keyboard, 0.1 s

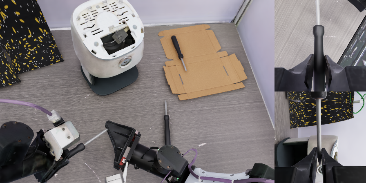R -33 667 247, -92 -2 40, 3 -100 3, 6. L -138 653 162, 59 68 44, 60 -1 -80, 20. Camera 866, 6 88 47, 100 -7 0

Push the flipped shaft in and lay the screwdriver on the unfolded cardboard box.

R> x6 L> x20
